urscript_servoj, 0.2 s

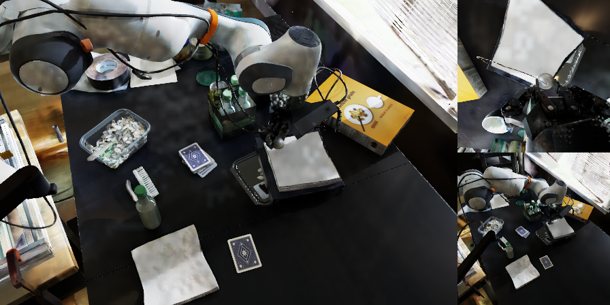R joints -25 62 5 -59 -2 118 -118, 708 -283 95, -4 6 -100, -99 -13 3, 41. Camera 265 -736 844, 33 52 -79, 84 -54 -1
servoj([-0.4429, 1.0867, 0.0844, -1.0286, -0.0312, 2.0577, -2.0625])
rq_move(136)

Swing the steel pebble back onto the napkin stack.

servoj([-0.4582, 1.1192, 0.0986, -0.9883, -0.0513, 2.0776, -2.1767])
rq_move(253)
